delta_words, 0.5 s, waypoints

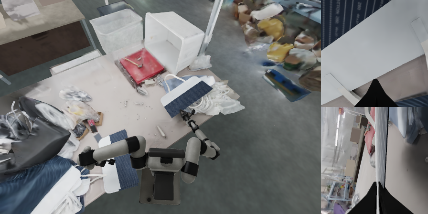R 228 1272 706, -47 13 87, 29 96 1, 2. L -435 1293 226, 0 100 1, -22 1 -98, 0. Camera 1405, 2 86 50, 100 -2 0

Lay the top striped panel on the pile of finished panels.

R right 35 up 6 away 70 tipaway 1 cw 5 tipright 1 close 2
